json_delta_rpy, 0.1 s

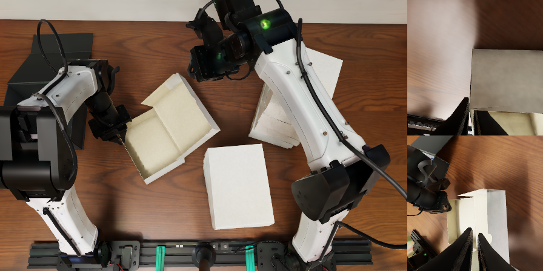R 404 23 252, 15 56 -81, 47 -76 -44, 3. L 302 226 46, -31 -18 -93, 51 -86 -1, 3. Camera 66 13 790, 33 -3 -94, 1 -100 3

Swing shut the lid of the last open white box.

{"right": {"position": {"x": 0.6, "y": -6.7, "z": -14.1}, "rotation": {"roll": -1.3, "pitch": 0.4, "yaw": 0.3}}, "left": {"grip": 0.02}}
